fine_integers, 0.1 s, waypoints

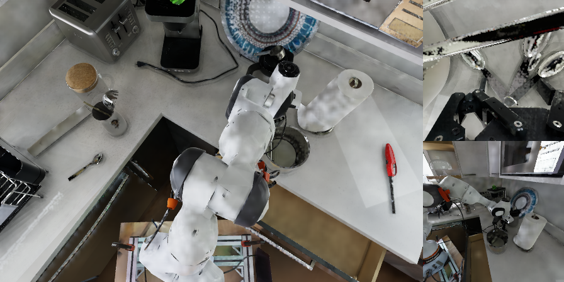R 557 -325 5, 0 -1 -100, 87 49 0, 79. Camera 85 -85 1015, 34 0 -94, -1 -100 0
55688,-32536,547,15809,27130,-80,7919

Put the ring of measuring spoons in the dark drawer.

55816,-32540,1481,15820,27155,-31,5865
